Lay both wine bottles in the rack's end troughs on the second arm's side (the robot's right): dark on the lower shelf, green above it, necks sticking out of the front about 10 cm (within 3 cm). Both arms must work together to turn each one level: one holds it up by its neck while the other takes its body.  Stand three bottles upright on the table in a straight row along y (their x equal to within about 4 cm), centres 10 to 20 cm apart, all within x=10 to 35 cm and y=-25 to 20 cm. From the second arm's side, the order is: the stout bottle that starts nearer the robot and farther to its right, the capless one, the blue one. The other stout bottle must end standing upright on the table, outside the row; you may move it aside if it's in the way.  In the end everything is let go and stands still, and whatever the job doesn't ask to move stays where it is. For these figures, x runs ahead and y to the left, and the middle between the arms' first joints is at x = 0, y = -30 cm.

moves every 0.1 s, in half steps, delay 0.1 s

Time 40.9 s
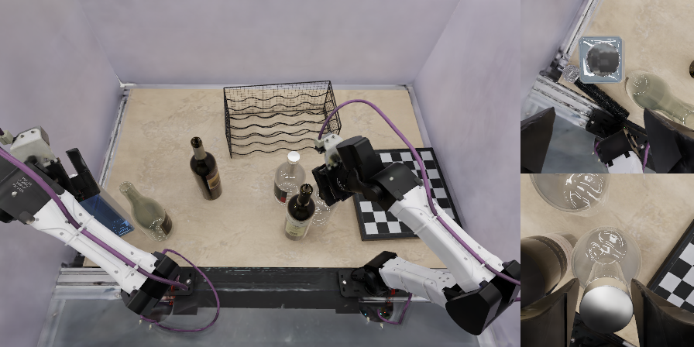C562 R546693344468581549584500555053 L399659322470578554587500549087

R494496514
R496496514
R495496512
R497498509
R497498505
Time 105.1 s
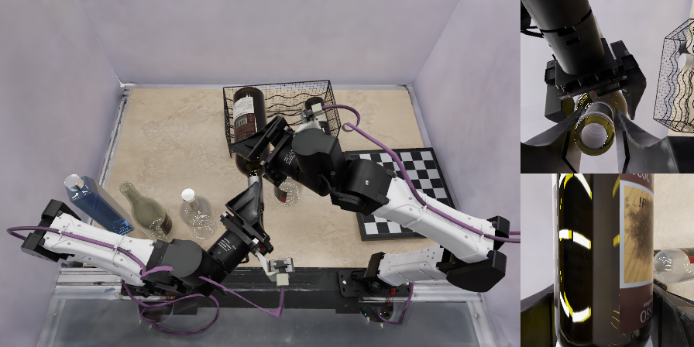C562 R492643340434534567545589500074 L502638317568489573516599499040

R508374548529508535490 L525506457510512512500
R517384578533508526490 L526502440510510512500
R528396607536508514490 L524494426507510508500
R543420623539510499490 L522494441507506508500
R552440618542506486490 L516492462507504508500
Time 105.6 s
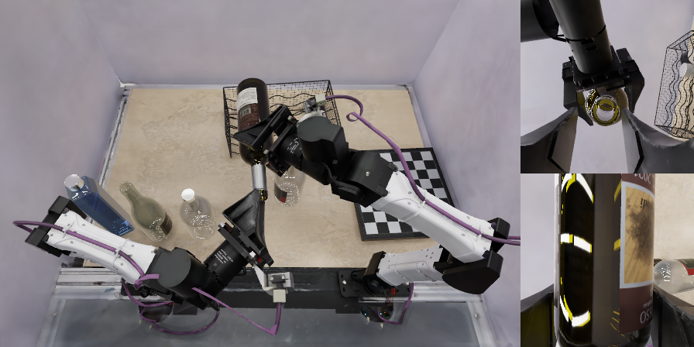C562 R496643352437534570547588500074 L503635308570486570521598499043

R559454599541502475490 L515504481508500512500
R562452590542498473490 L520516484510502518500
R563448592544496472490 L528524483513504521500
R564448596545496470490 L532526480513506521500
R569450605545498468490 L534526480513508523500
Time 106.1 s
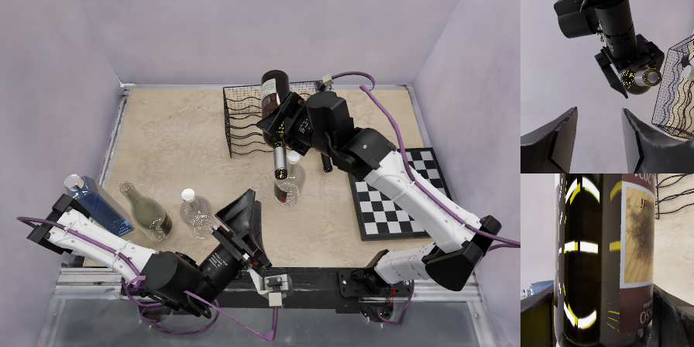C562 R510657367451549572572569501074 L501632308567484573526596497043

R567454607546498465490 L534528480513508523500
R568456611545498464490 L532526480513508523500
R570456615547498461490 L526522484512508519500
R571456619548498459490 L519516488509506516500
R574456624548500459490 L512510492507504510500
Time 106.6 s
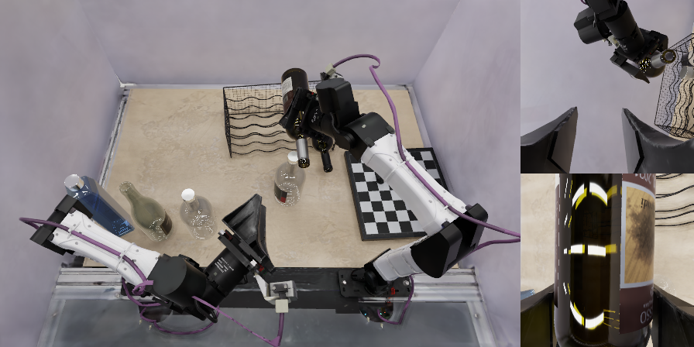C562 R526670381468561572590543504074 L504634306569486571519598500043

R579454627550502456490 L507508496504502507500
R584452636551504455490 L503506497
R583450640554506457490
R581448645556506458490
R564466631550504466490
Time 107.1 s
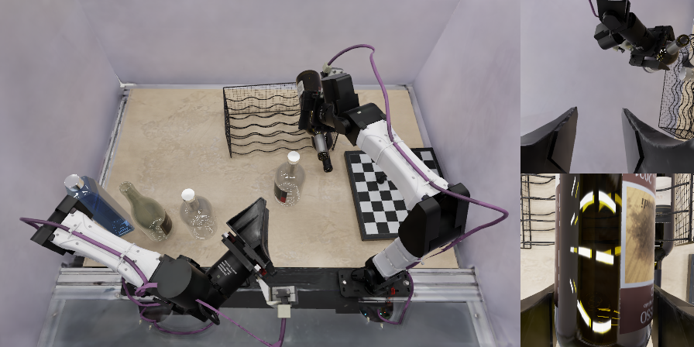C562 R541684395486568572599513508074 L505635306571487569516599502043

R549484617542502473490
R533510584527502479490
R522528558514502485490
R514506548516502491490
R512476548522504498490
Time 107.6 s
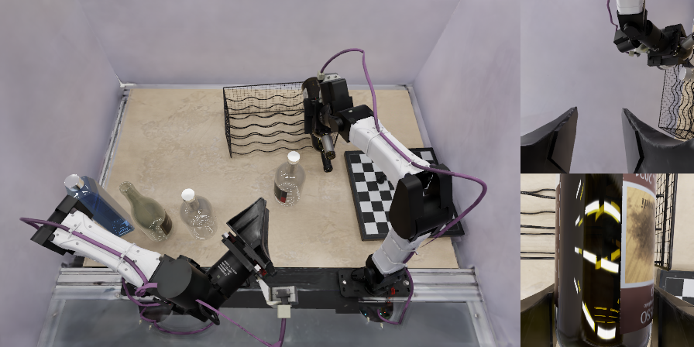C562 R547700400494574567599497511074 L505635306571487569516599502043

R508444554530504502490
R506432557532504503490
R506432557532504503490
R506432557532504503490
R506432557532504503490
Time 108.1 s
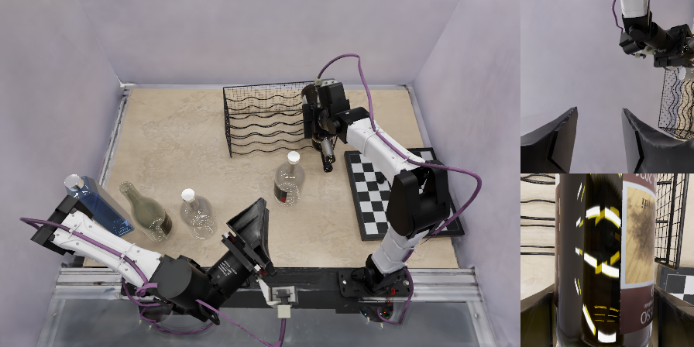C562 R548702399495575566599496511074 L505635306571487569516599502043

R506432557532504503490
R504432555533506505490
R501434554531506505490
R495438547529504506490
R491446540525502507490
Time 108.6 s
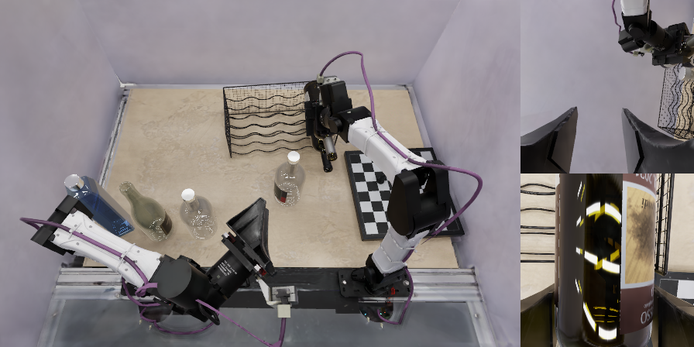C562 R549698403497570571599495510074 L505635306571487570517599501043

R492462528518502505490
R493478512510500505490
R497488503
R496494499
R497496497
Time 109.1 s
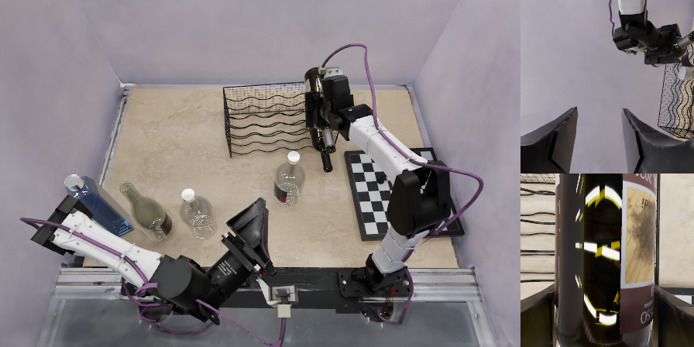C562 R549694407496565576600496509074 L505635306571487570517599501043

R497496497
R497504497496498501490
R496512495490498503490
R497528503486498502490
R499546511482498501490
R498562513479498500490
R499582511479498498490
R497590497479498498490
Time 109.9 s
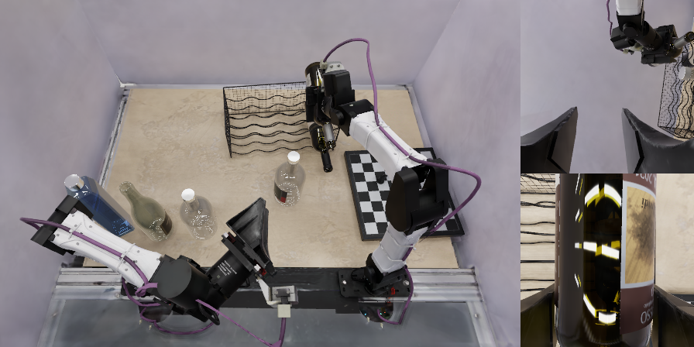C562 R549694411496565576600497508074 L505635306571487570517599501043

R495582491481498499490
R497574490485498498490
R497574490485498498490
R499576490485498498490
R501574489484498496490
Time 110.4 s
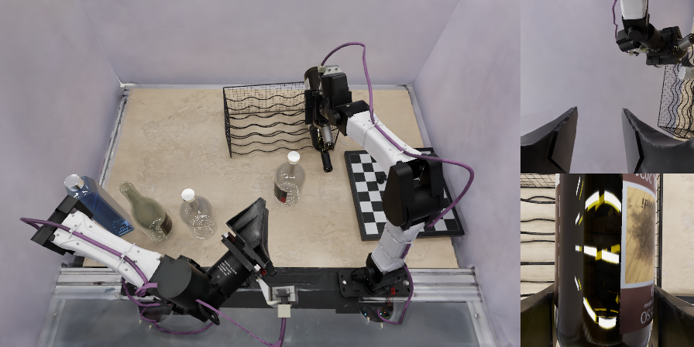C562 R549698411496566575600497508074 L505635306571487570517599501043

R500568487485498498490
R500564487485498498490
R500560487485498498490
R500560487485498498490
R500562485485498498490
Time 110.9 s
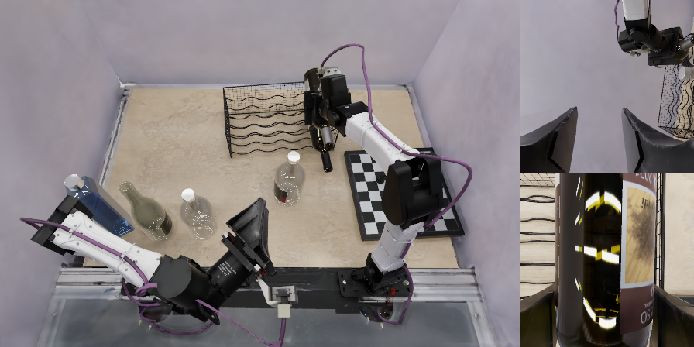C562 R549699411496566575600497508074 L505635306571487570517599501043

R500558485485498498490
R500544487487498498490
R500518492494498500490
R498504492
R496502493
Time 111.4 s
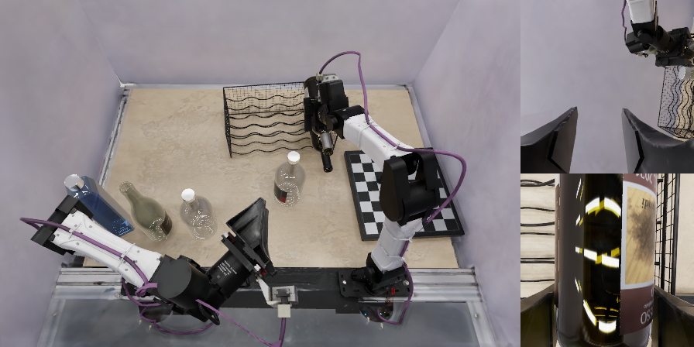C562 R550706411497570571600496508074 L505635306571487570517599501043

R498502492
R498502492
R500502494
R500502494
R500502494
R500502494
R500502494
R500502494
R500502494
R501502496
R501502496
R501502496
R501502496
R501502496
R501502496
R501502496498500499514
R501502496498500499509
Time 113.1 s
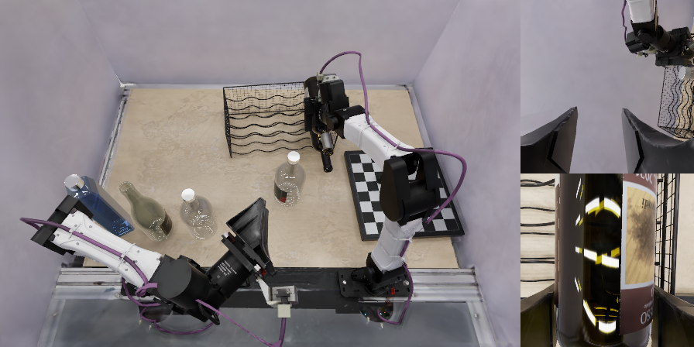C562 R550706411496570571600497508074 L505635306571487570517599501043

R501502496498500499508
hold
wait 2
R500492494
R499484490
R500464479
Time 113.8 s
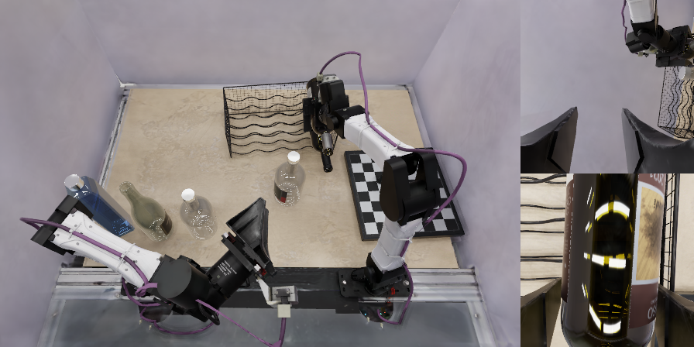C562 R550706410497571570600496508083 L505635306571487570516599501043

R500444473
R499418469
R497400468
R496394466
R499402461
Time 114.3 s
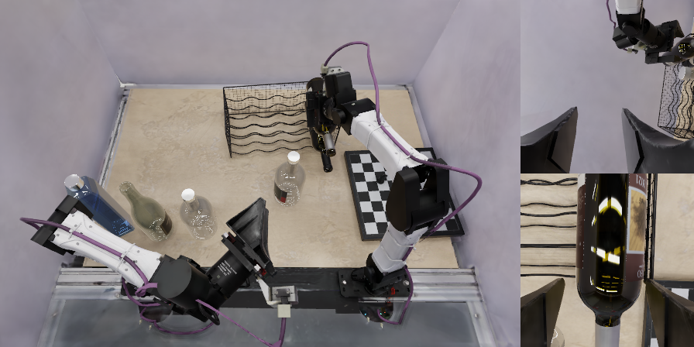C562 R550689405495569573599497510083 L505635306571487570516599501043

R505436461493504498500
R507466467489504497500
R507500475488504495500
R506516486488506495500
R506520492493506496500
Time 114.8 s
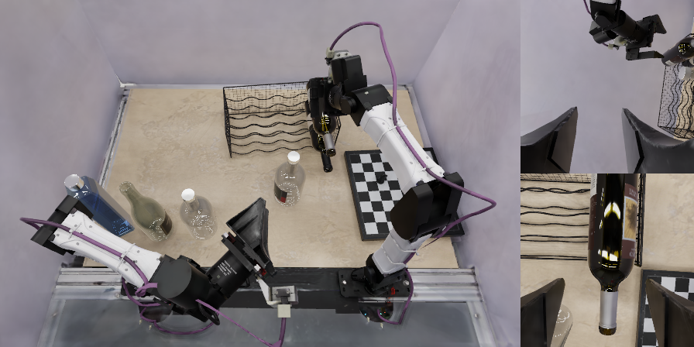C562 R550678400494569572599497511083 L505635306571487570516599501043

R504516499495506497500
R503512503498506499500
R503512503
R504510505
R504510505
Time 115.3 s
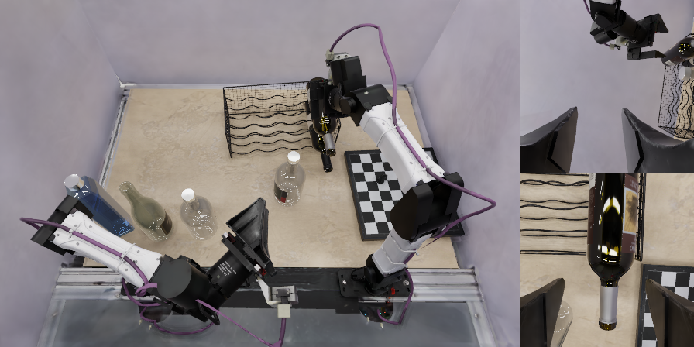C562 R550678400495570571600497509083 L505635306571487570516599501043

R503510503
R501510504
R499510504
R499510502
R499510502
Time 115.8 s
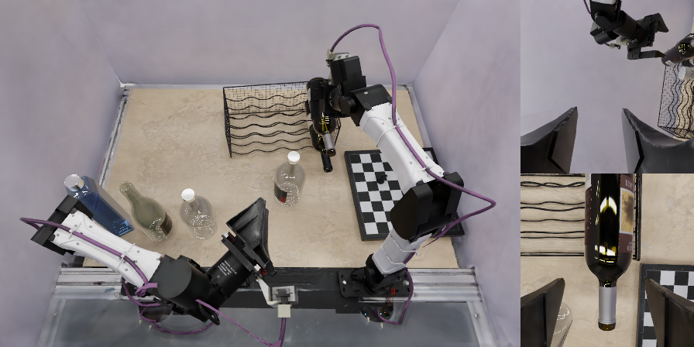C562 R551679400497570571600497508083 L505635306571487570516599501043

R499506502
hold
hold
hold
hold
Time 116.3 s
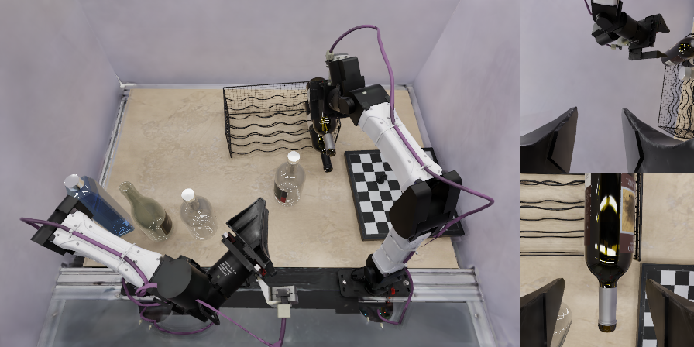C562 R551680400497571570600496508083 L505635306571487570516599501043

hold
hold
hold
hold
hold
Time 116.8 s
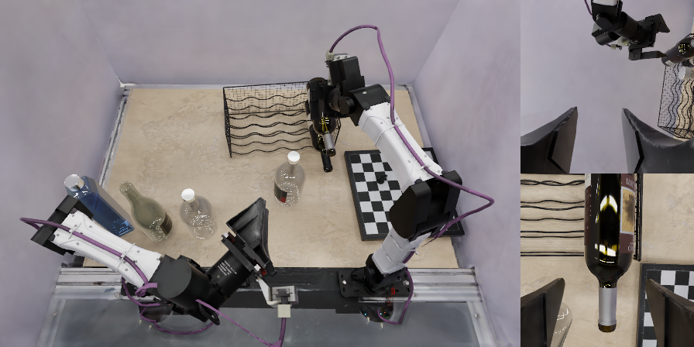C562 R551680400497571570600496508083 L505635306571487570516599501043

hold
hold
hold
hold
hold
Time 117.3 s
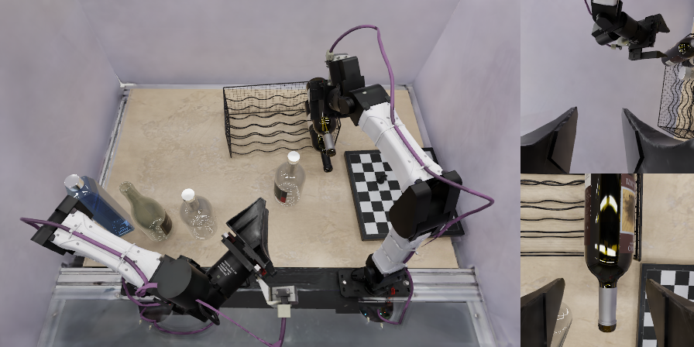C562 R551680400497571570600496508083 L505635306571487570516599501043

done
